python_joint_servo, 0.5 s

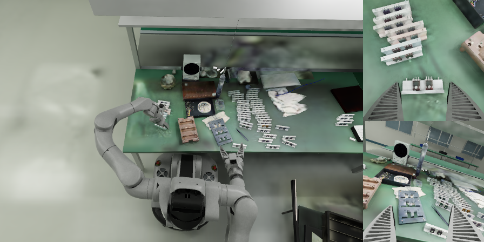R joints -154 7 5 -166 -20 -23 17, 365 -262 179, 93 -1 -37, 11 -95 30, 119. L joints -12 51 115 -94 -126 50 32, 554 206 31, 23 -8 -97, -35 -94 -1, 104. Camera -188 24 1378, 51 2 -86, 8 -100 2
right.servo_j([-2.694, 0.118, 0.094, -2.905, -0.357, -0.407, 0.302])
right.gripper.move(0.119)
left.servo_j([-0.218, 0.885, 2.016, -1.637, -2.198, 0.870, 0.557])
left.gripper.move(0.104)

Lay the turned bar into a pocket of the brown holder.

left.servo_j([-0.213, 0.912, 2.017, -1.664, -2.189, 0.847, 0.558])
left.gripper.move(0.105)
